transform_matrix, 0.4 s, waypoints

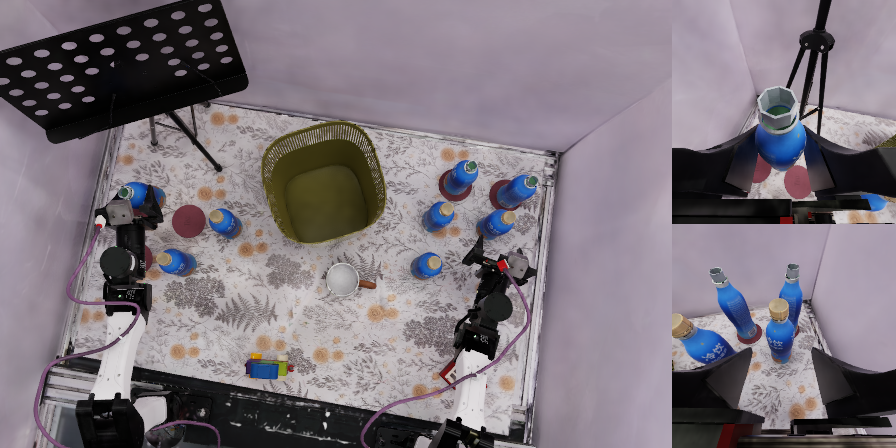R 497 -403 191, 97 -19 -17, -19 -98 0, 87. L 481 404 265, 97 23 -5, 23 -97 1, 52. Camera 300 -60 1547, 14 2 -99, 16 -99 0
right matrix: 0.172 -0.194 0.966 0.497 -0.031 -0.981 -0.191 -0.403 0.985 0.003 -0.174 0.191; gripper: 0.087
left matrix: 0.051 0.229 0.972 0.481 0.025 -0.973 0.228 0.404 0.998 0.013 -0.055 0.265; gripper: 0.052

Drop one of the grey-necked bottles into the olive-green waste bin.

right matrix: 0.171 -0.194 0.966 0.497 -0.031 -0.981 -0.191 -0.403 0.985 0.003 -0.174 0.191
left matrix: 0.020 0.048 0.999 0.497 0.070 -0.996 0.046 0.288 0.997 0.069 -0.024 0.379; gripper: 0.012
